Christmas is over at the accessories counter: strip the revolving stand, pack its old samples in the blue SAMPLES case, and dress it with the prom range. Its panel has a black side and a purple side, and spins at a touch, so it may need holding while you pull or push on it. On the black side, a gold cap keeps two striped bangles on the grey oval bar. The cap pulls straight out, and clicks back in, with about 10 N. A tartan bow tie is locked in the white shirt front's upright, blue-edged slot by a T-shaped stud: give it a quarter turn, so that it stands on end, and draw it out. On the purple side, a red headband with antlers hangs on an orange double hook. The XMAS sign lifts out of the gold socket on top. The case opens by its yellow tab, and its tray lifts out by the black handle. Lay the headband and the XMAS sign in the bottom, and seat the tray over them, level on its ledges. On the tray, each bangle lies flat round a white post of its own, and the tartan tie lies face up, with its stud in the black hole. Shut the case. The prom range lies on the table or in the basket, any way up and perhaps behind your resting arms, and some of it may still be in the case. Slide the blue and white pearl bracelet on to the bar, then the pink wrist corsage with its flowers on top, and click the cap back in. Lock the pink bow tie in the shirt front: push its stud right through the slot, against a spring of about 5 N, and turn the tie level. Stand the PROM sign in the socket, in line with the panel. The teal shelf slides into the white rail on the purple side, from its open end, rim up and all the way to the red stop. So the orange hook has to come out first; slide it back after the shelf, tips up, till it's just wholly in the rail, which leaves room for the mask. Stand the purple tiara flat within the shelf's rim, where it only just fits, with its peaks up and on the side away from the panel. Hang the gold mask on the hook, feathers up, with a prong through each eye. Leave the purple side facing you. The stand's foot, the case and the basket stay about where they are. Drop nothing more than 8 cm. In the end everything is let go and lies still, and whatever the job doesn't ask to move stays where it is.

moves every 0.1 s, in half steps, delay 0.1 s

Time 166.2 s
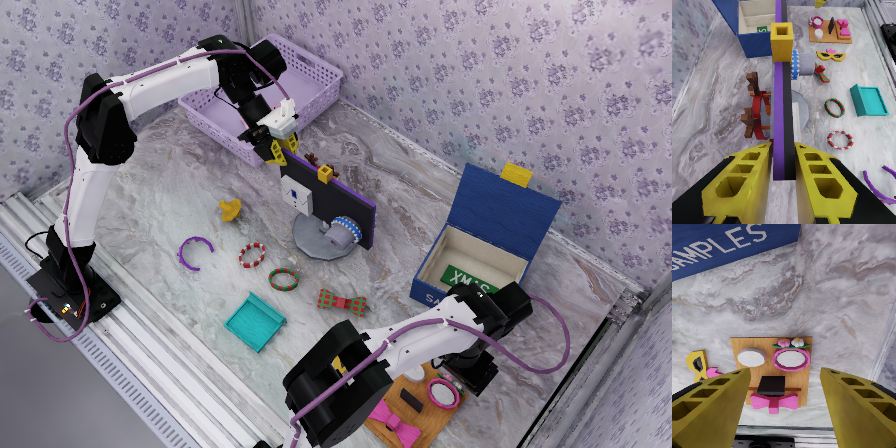C556 R554744338503600505572501431068 L478720439552571453435497424018

R475512469483494511500
R475508473485494510500
R475506473485494510500
R475506473485494510500
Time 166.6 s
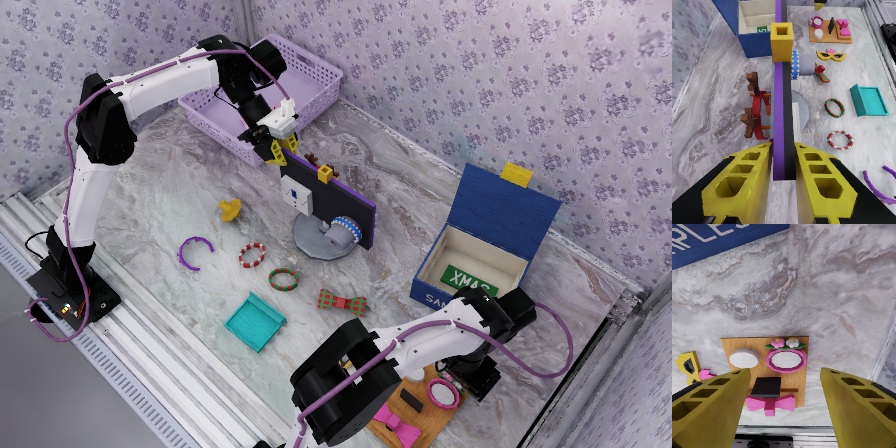C556 R554745337502600503572501431068 L478720439552571453435497424018

R475506473486494509500
R475506473486496509500
R476506477486496509500
R481502484490498508500
R488500490493498505500
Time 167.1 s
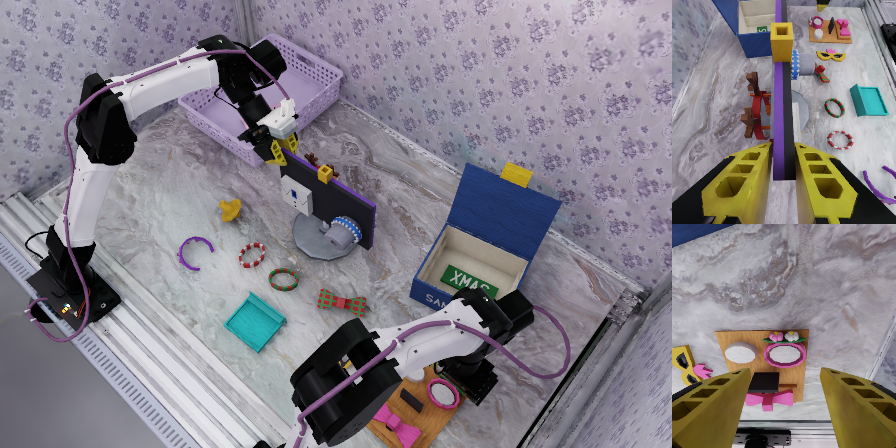C556 R552746335499600499573500432068 L478720439552571453435497424018

R492500497
hold
hold
hold
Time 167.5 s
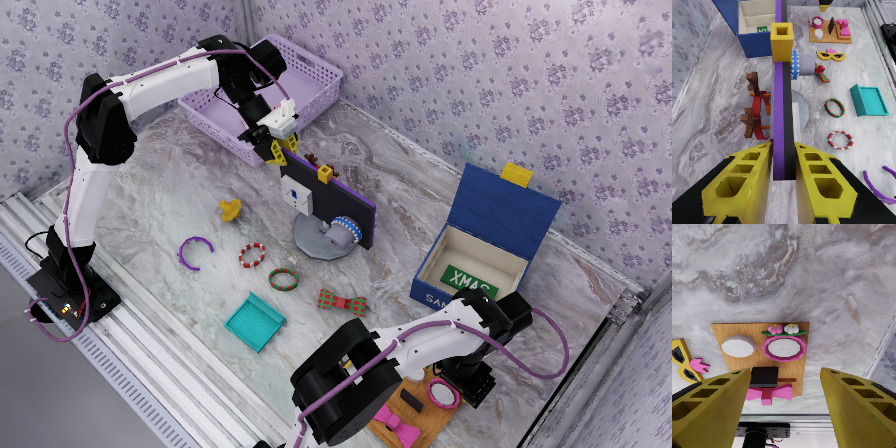C556 R551746333498600496573499432068 L478720439552571453435497424018

hold
R504520505503498497500
R505540509504498494500
R505546507504498494500
R512538510506498493500
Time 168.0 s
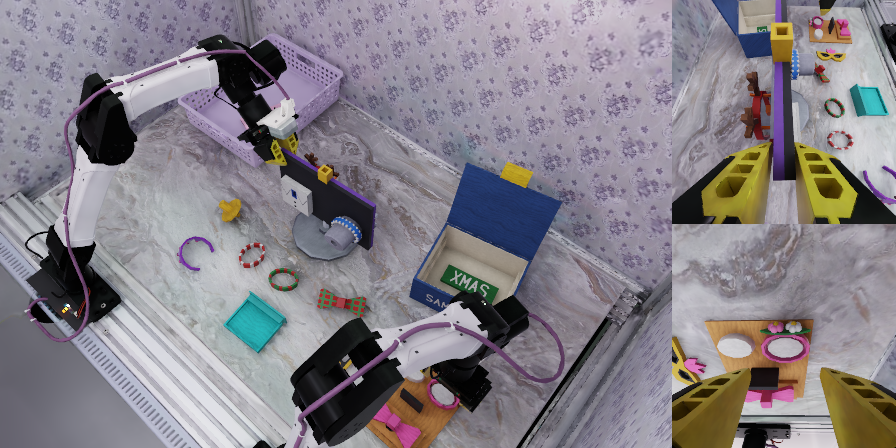C556 R549749332496600495573500432068 L478720439552571453435497424018

R516526513505498492500
R513520512506498493500
R512514510504498494500
R512508510504498494500
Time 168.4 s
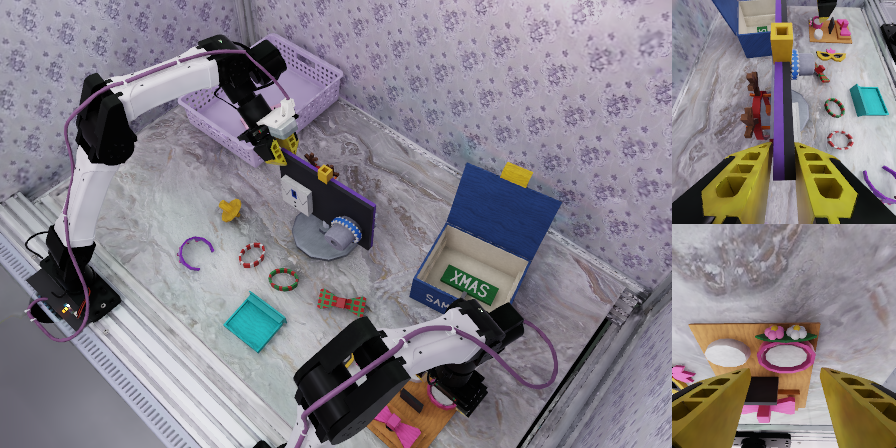C556 R549754332496600495574500433068 L478720439552571453435497424018

R513504512504500494500
R512502510504500494500
R511502511504500494500
R511502511504500494500
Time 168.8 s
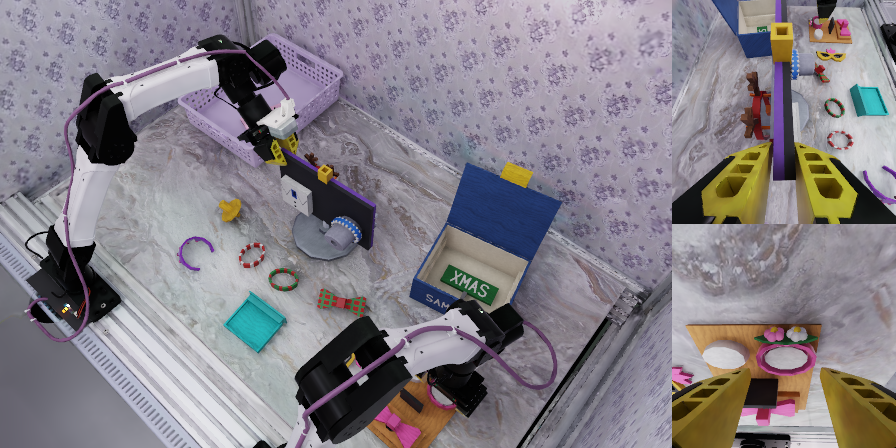C556 R549754332496600495574500433068 L478720439552571453435497424018

R510502509504500494500
R507502506
R502500506
R501498504
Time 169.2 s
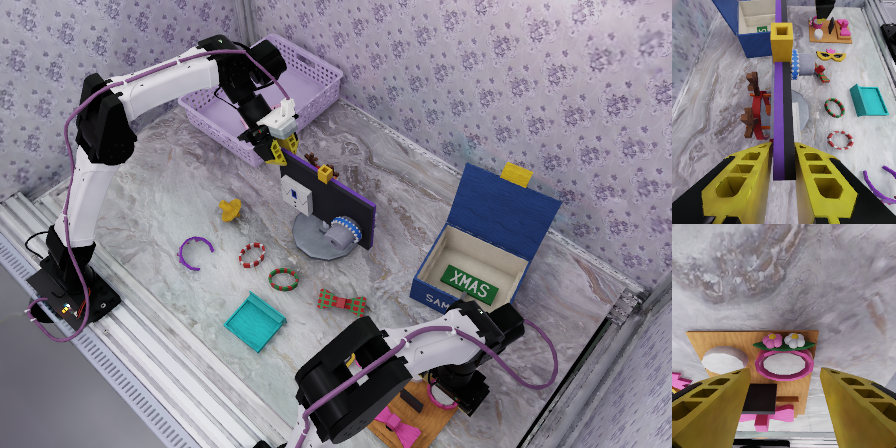C556 R550755333498600496574499433068 L478720439552571453435497424018

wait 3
R501504502
R503510503502500499500
R501514504
R501518502
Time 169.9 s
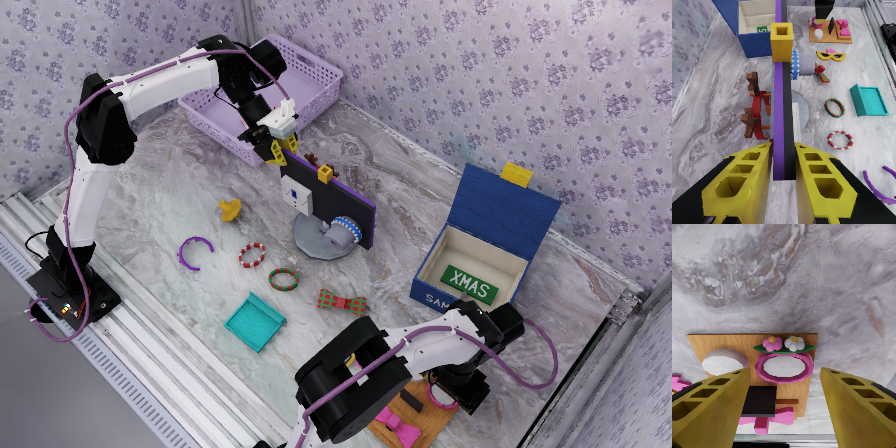C556 R551755333499600497574499433068 L478720439552571453435497424018

R498520501
R496522500
R496516500
R498510501
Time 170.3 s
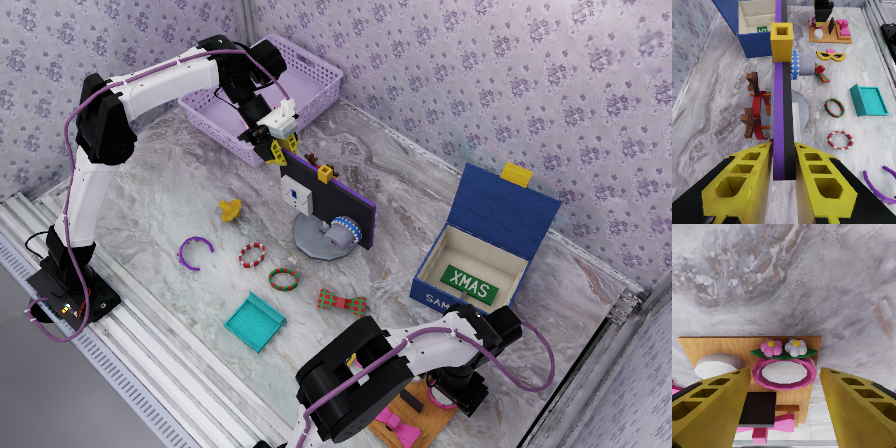C556 R550758333499600497574499433068 L478720439552571453435497424018

R501506502
R499504503
R498506501
R498504501
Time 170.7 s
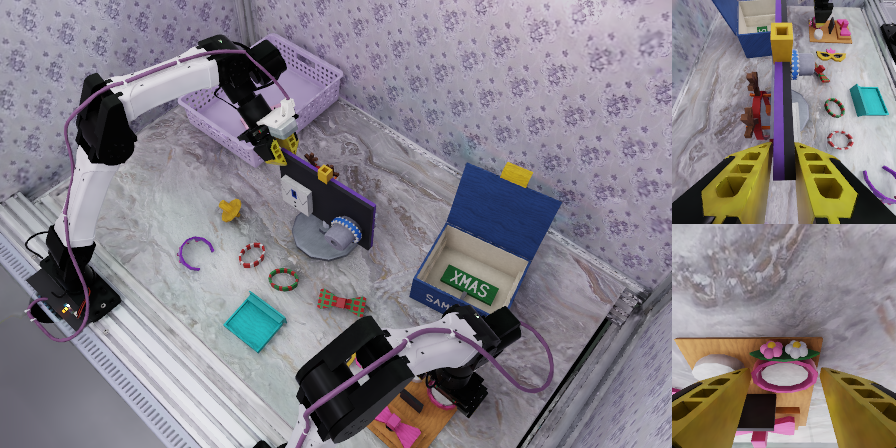C556 R551758333500600497574498433068 L478720439552571453435497424018

R498504501
hold
hold
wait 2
R500500500501500502460
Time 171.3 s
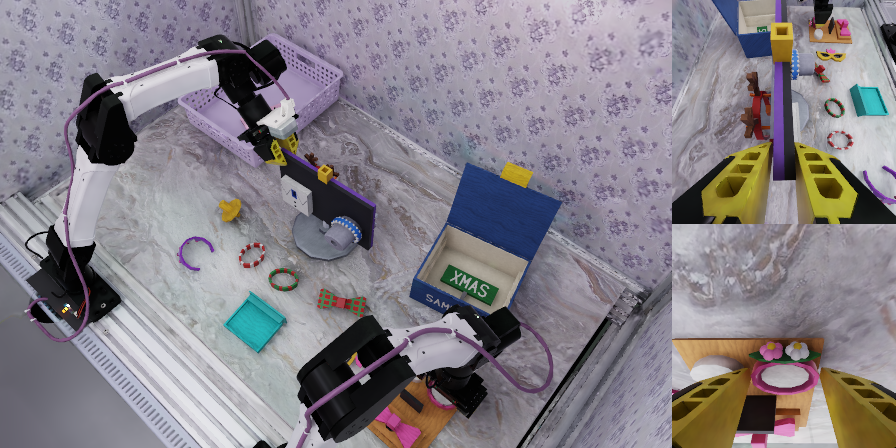C556 R550758333499600497574499433068 L478720439552571453435497424018

R500500500499500503460
R500500500498500501460
R500500500498500501460
R500500500500500500460
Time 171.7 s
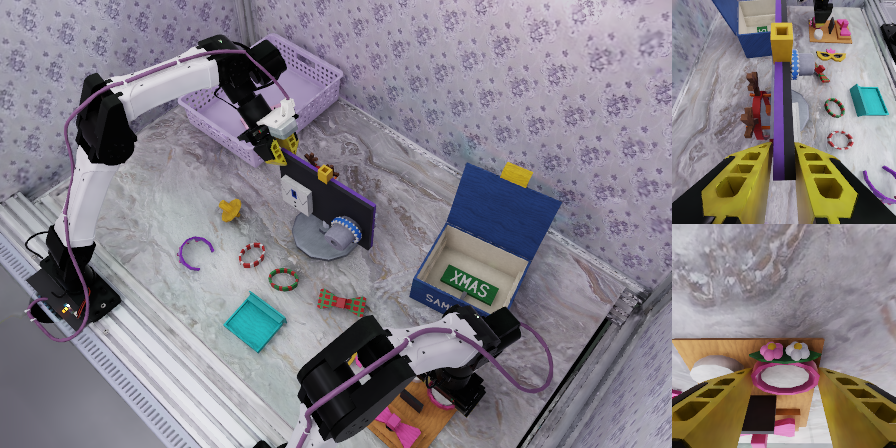C556 R550759333499600497574499433060 L478720439552571453435497424018

R494486496497500503490
R488474492496500506490
R492460495
R497448497499500503490
R503448501502500499490
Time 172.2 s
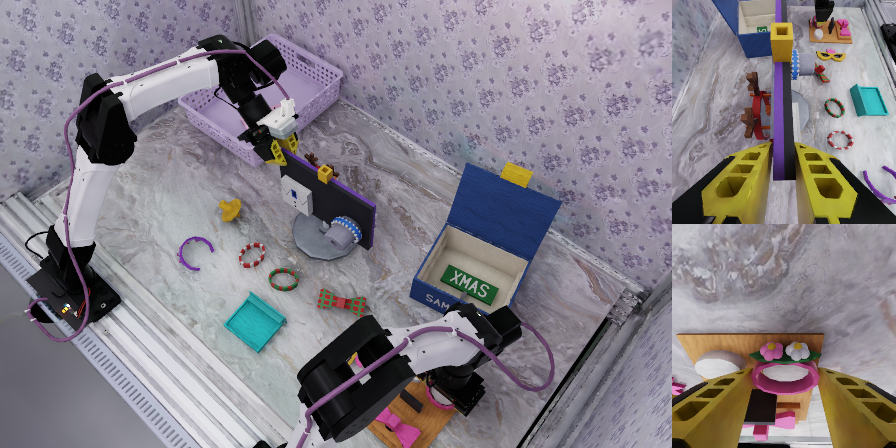C556 R550757333497600496574499433060 L478720439552571453435497424018

R503452501503500497490
R500460500
R500466500
R502468499
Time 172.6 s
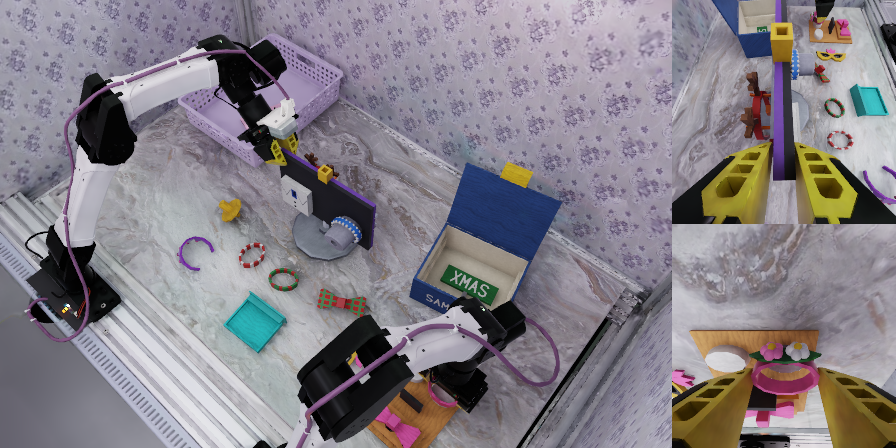C556 R550754333496600495574500433060 L478720439552571453435497424018

R503468501504500494490
R503468501504500494490
R504468500504500494490
R505470502504500494490
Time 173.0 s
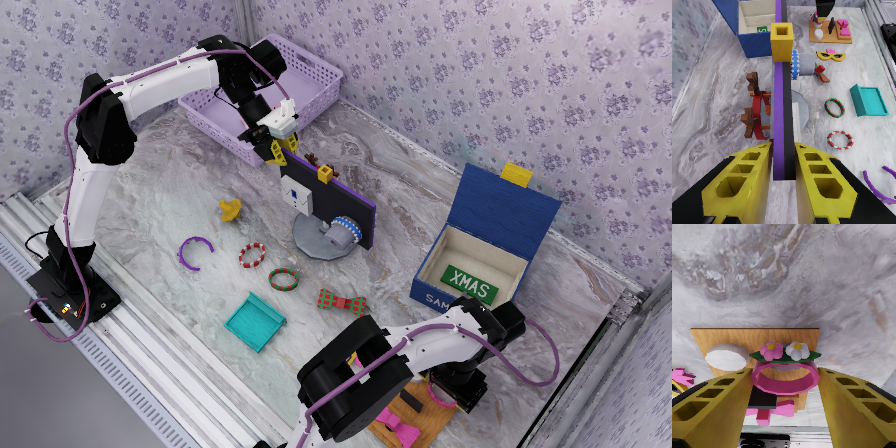C556 R550753333496600495574500433060 L478720439552571453435497424018

R505476502504500494490
R502488499
hold
hold
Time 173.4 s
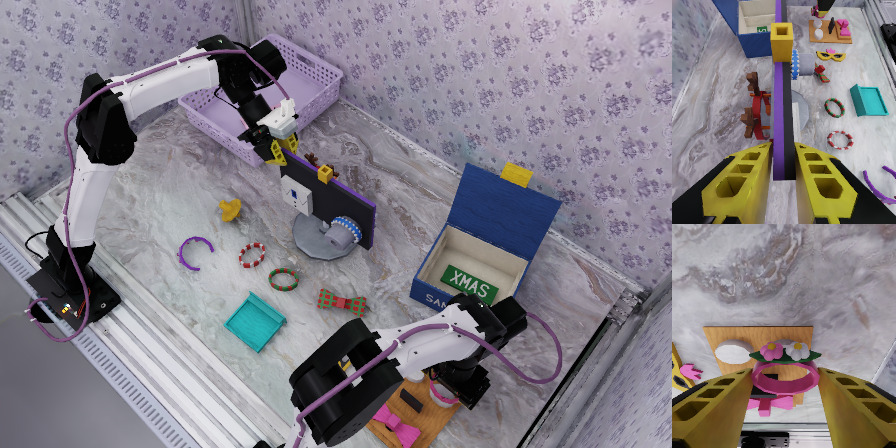C556 R551750333499600497574499433060 L478720439552571453435497424018

hold
hold
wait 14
R504488533501502470490
R506478562504506438490
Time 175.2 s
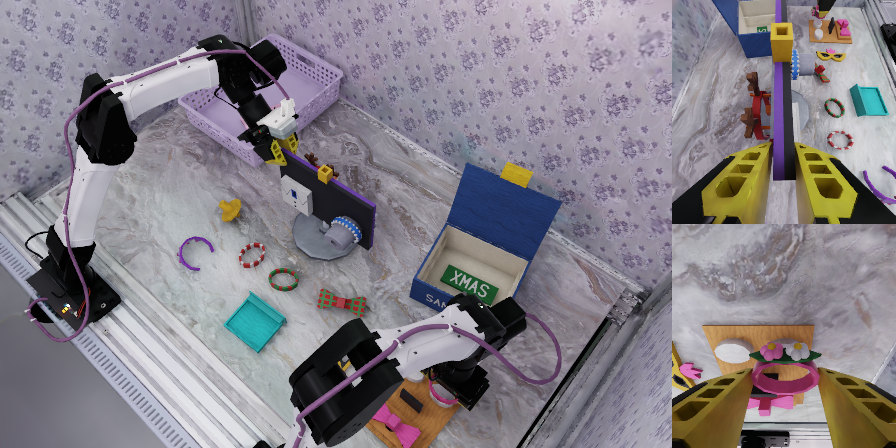C556 R550750333499600497574499433060 L478720439552571453435497424018

R470456601515500417490
R449434629529496403490
R435424643550498402490
R432420646567502406490
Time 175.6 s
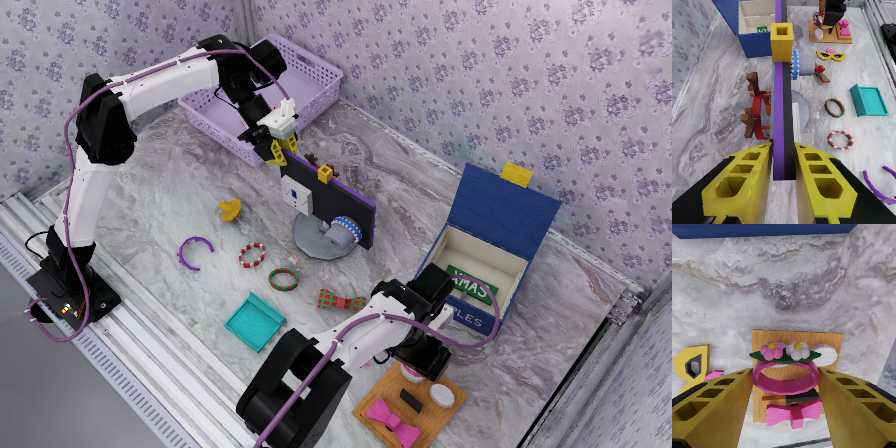C556 R536747347529596504579479442060 L478720439552571453435497424018

R428414649586508418490
R422404656601510429490
R415398652615510448490
R407394644621508464490
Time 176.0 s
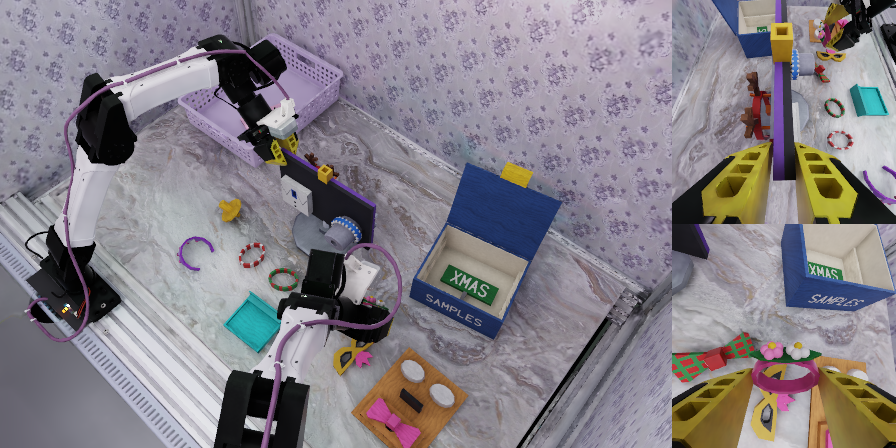C556 R513742370557570542578470445060 L478720439552571453435497424018

R411408626613506483490
R411426613602502493490
R441456593577504501490
R466470579559506503490
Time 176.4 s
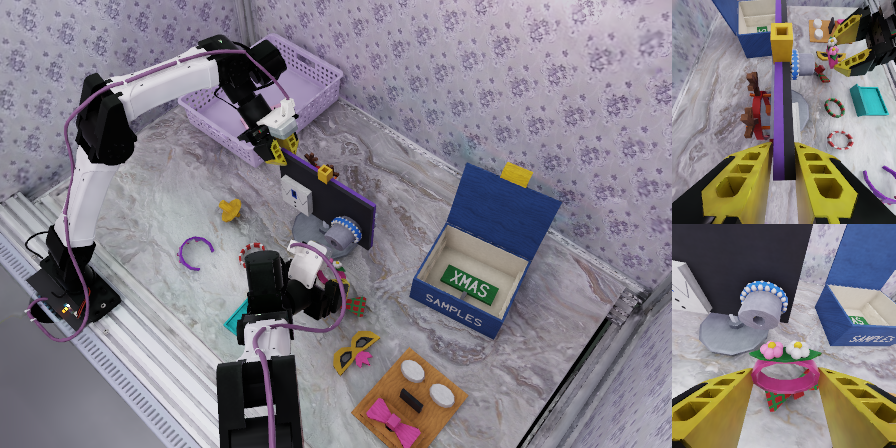C556 R497738385556547568581486443060 L478720439552571453435497424018

R505464564546512502490
R526460552535516502490
R526452541530516501490
R522450535528514500490
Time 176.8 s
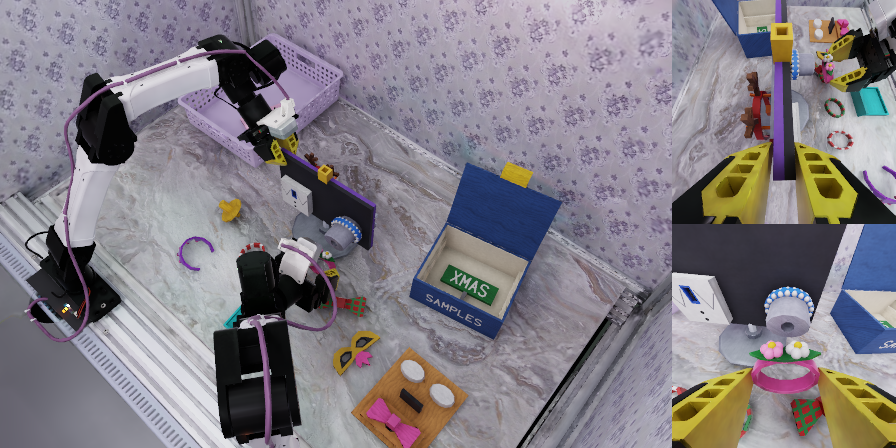C556 R495740392555539574581493442060 L478720439552571453435497424018

R516456526523512500490
R516464520520512501490
R516468520517512500490
R516468520517512500490
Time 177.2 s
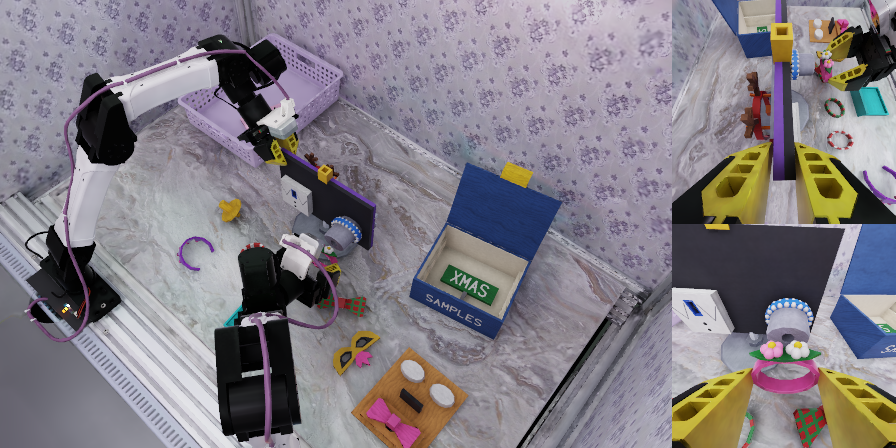C556 R495738393556537574581495442060 L478720439552571453435497424018

R515470516517510500490
R510480509513508499490
R506488504509504501490
R501496502
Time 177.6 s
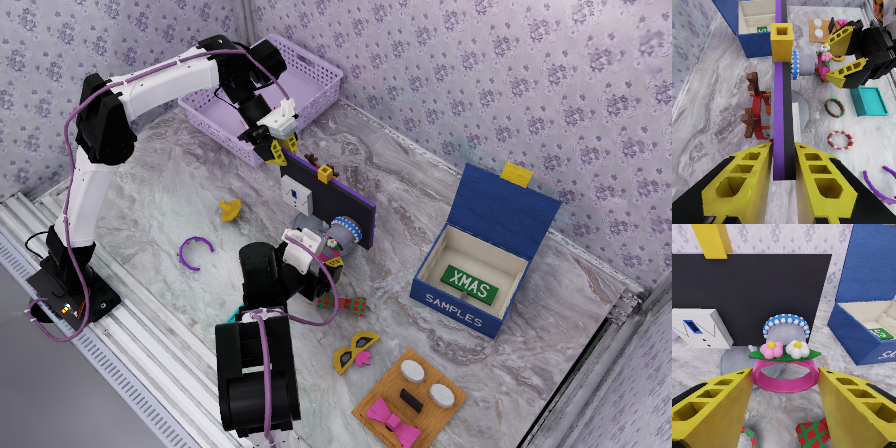C556 R497735395559532574579498438060 L478720439552571453435497424018

R500498500
hold
hold
hold
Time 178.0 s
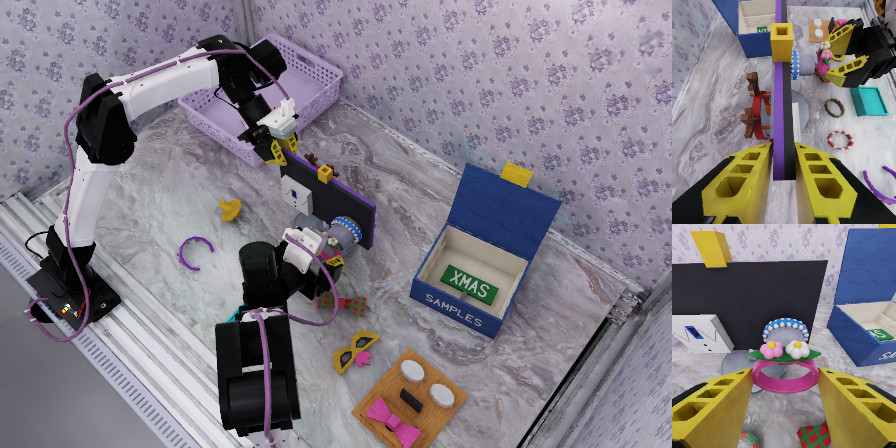C556 R497734396559531574578500438060 L478720439552571453435497424018

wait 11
R502504506
R504504509496498501490
R502504512
R504502516
R503498520
R503500520500498500490
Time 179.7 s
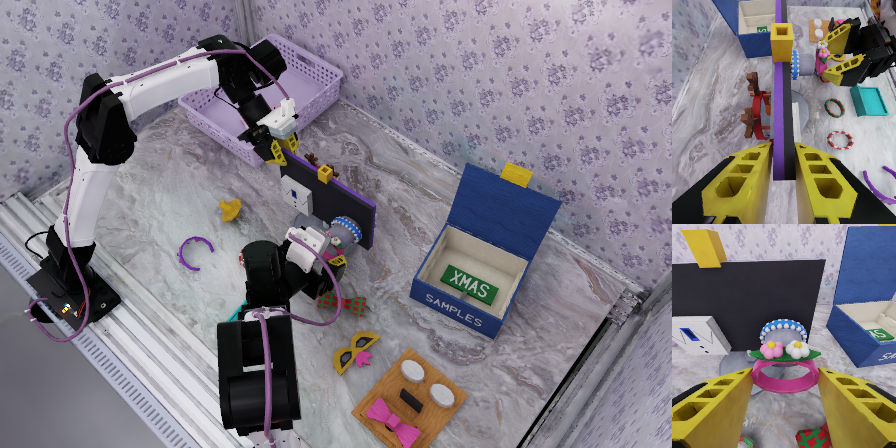C556 R498734396559531574578501437060 L478720439552571453435497424018

R502508516497498499490
R501516515
R501510515497498499490
R499502515
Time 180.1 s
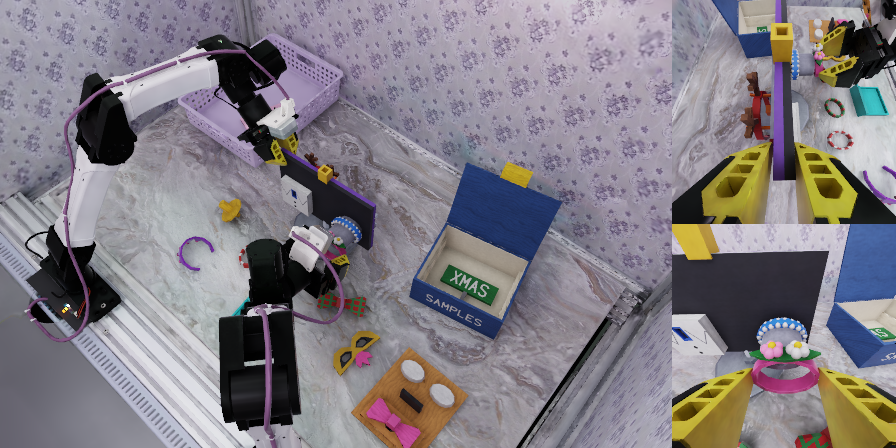C556 R499736397560533573578500437060 L478720439552571453435497424018

R500500500500500500490
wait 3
R494498502
R490494502499496498490
R486492503
R491490505
R497490510502496499490
R502488512
R499494513
R501500515499496498490
R501500515
R501500515
R501500513
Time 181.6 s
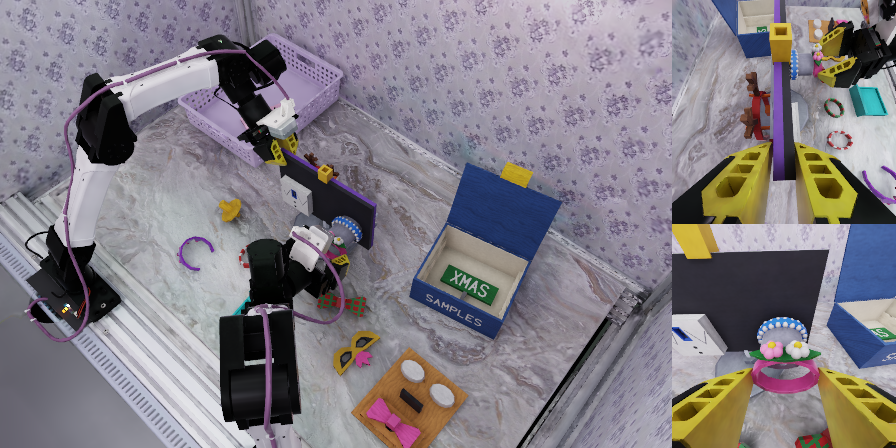C556 R499736397559533574578500437060 L478720439552571453435497424018

R501494515504498499490
R500488517506498498490
R501482519509498496490
R502478521511498496490
R500472522514498497490
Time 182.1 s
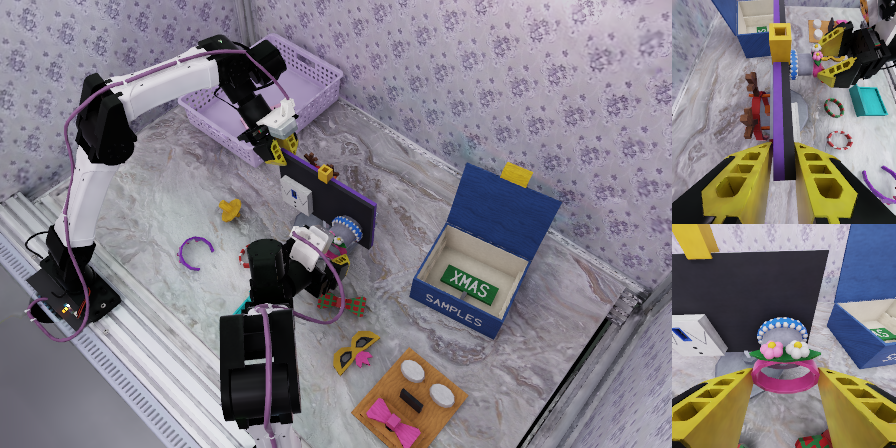C556 R500735398559532574578501437060 L478720439552571453435497424018

R503476520515498494490
R501484519515498490490
R502490516517498487490
R504494511516498485490
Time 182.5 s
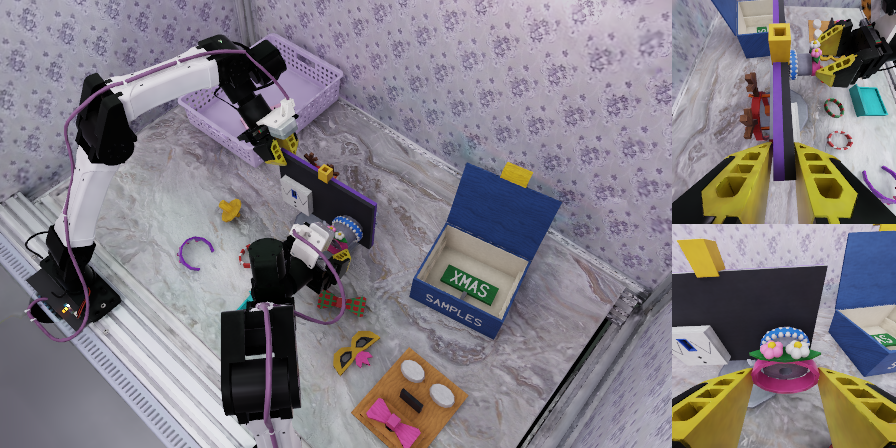C556 R500734400560526576578502437060 L478720439552571453435497424018

R504494509516498485490
R503492507516500485490
R503492507515500488490
R502492506515498488490
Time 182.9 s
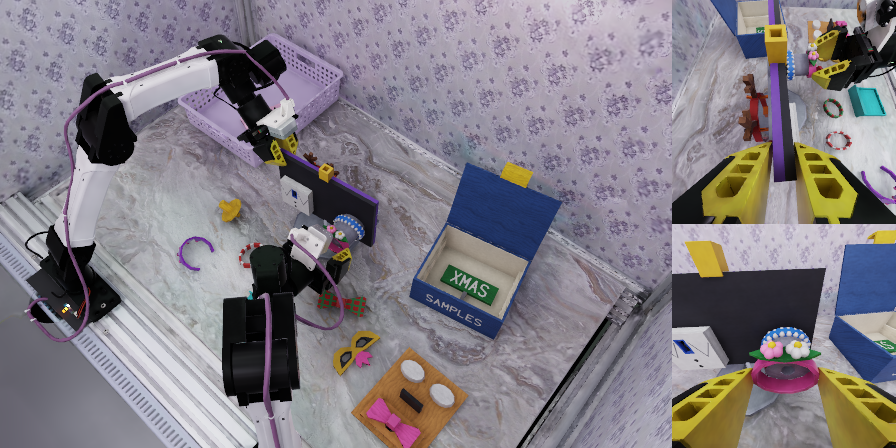C556 R501734400561519577578501437060 L478720439552571452435496424018

R502492506515498488490
R502492506515498488490
R502496506511498489490
R500500504508498493490
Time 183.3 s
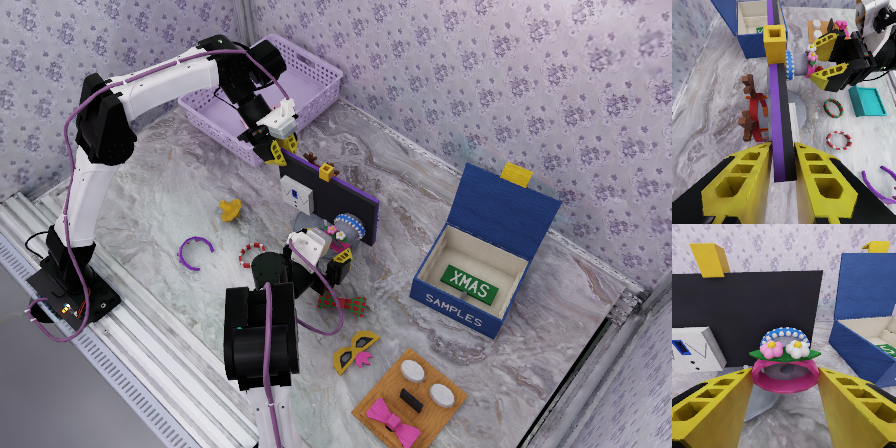C556 R502735401562512577578501437060 L478720439552571453435497424018

R499504503504498494490
R498504501502498495490
R498504501
R497504499
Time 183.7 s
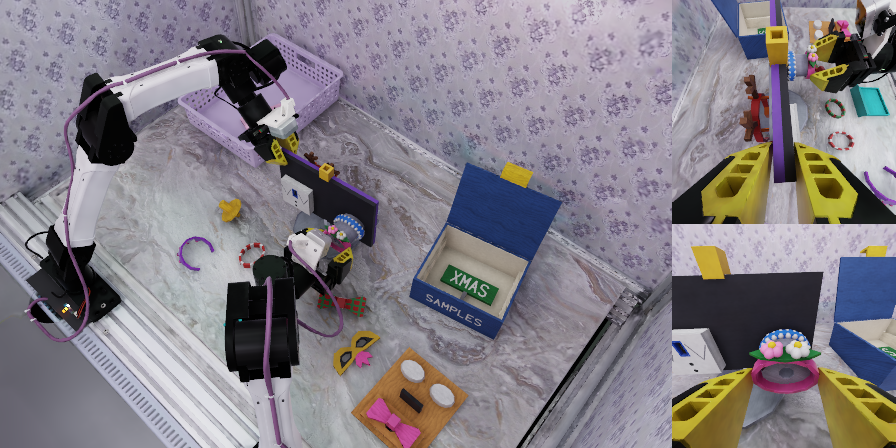C556 R502735401562509578578501437060 L478720439552571453435498424018

R497504499
R497504499
R497504499
R497504499
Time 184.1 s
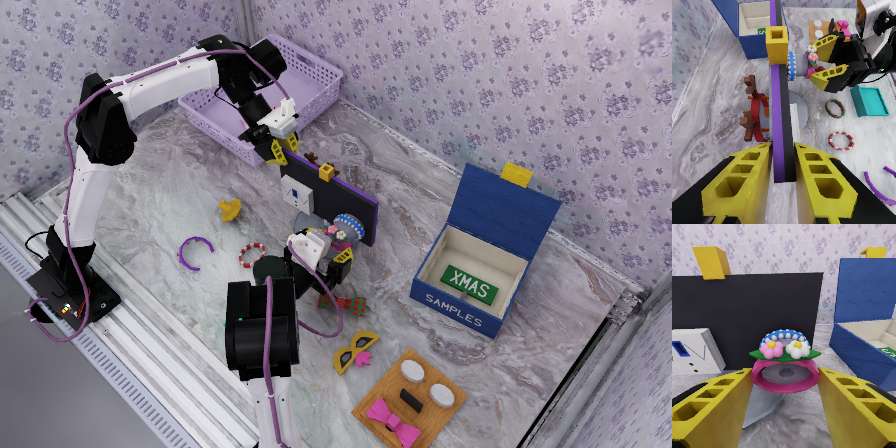C556 R502735402562508578578501437060 L478720439552571453435498424018

R497504499
R497504499
hold
hold
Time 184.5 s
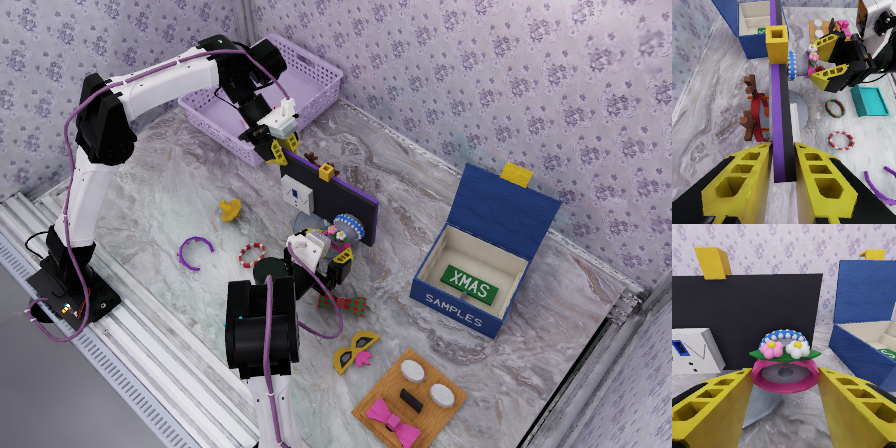C556 R502735401562508578578500438060 L478720440552571453435498424018

hold
R500504506497496499490
R502504512496494500490
R501504513496494500490
R504504516496492501490
R507502519496492500490
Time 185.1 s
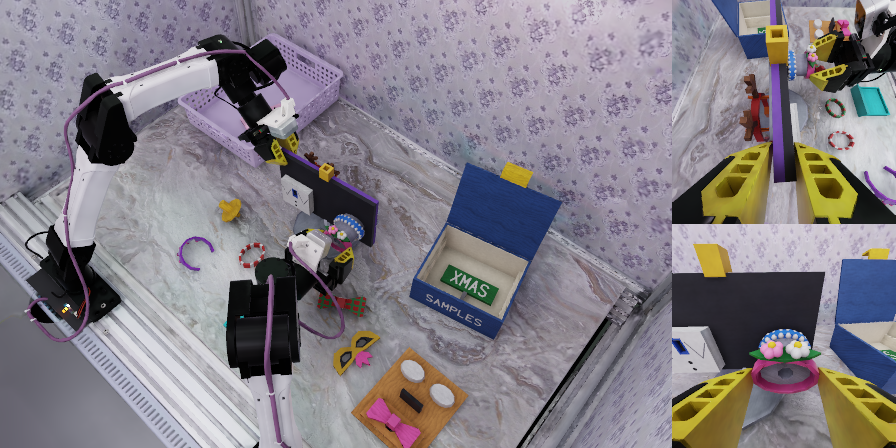C556 R502736402561508579579500439060 L478720440552571453435498424018

R506502517496494500490
R509502518
R511500517
R511502517
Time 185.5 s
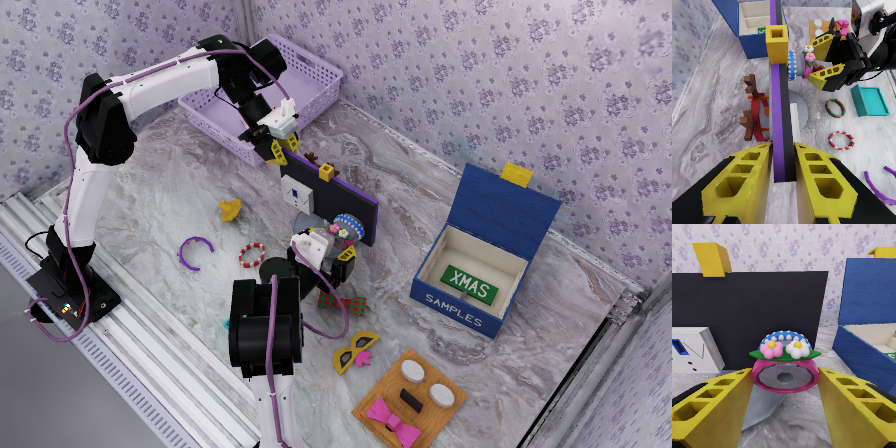C556 R503736403559508580581500441060 L478720440552571453435498424018

R506502515
R504502511
R504502511
R504502511
R504502511
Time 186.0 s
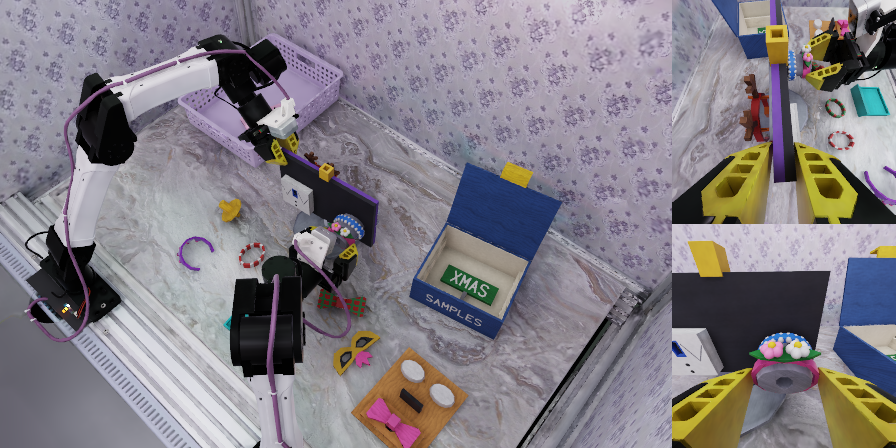C556 R504736404559508581581500441060 L478720440552571453435498424018

R503502507
R501502504
hold
hold
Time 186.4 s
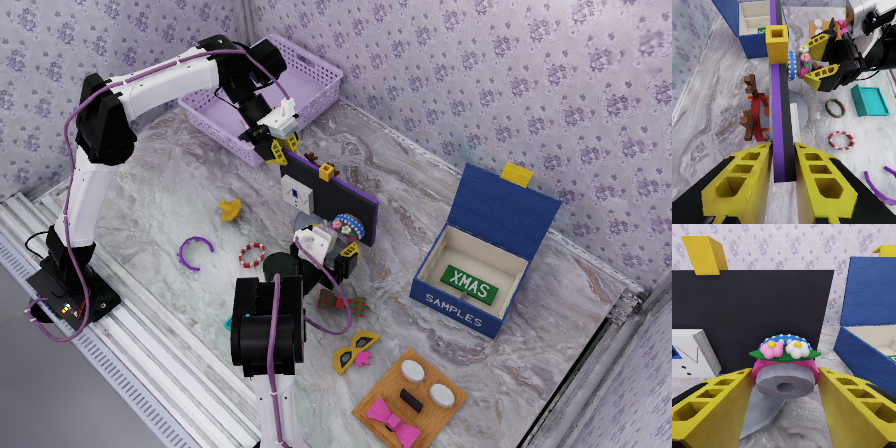C556 R504736405559509580581499441060 L478720440552571453435498424018

hold
R498502501500500500525
R498502501500500500525
R500502500500500500522
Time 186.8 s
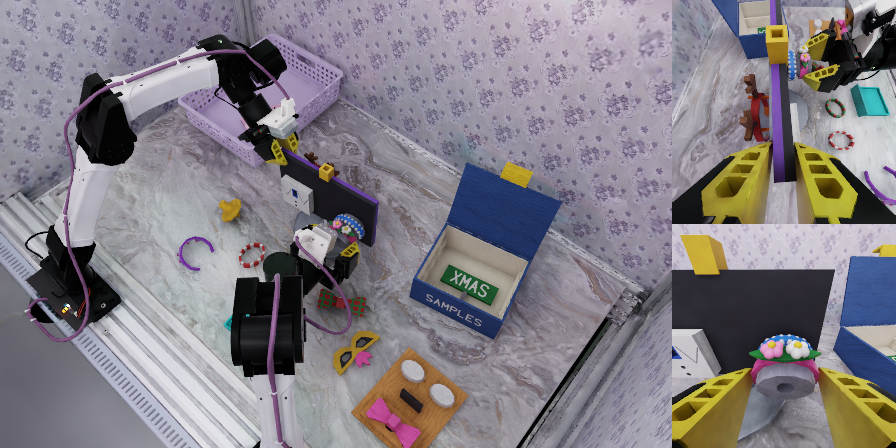C556 R504736405559509580581499441073 L478720440552571453435498424018

hold
R498494501
R498494501
R504492499504502500500
R507490495506506500500
R482526470485500501500
R459562447466494500500
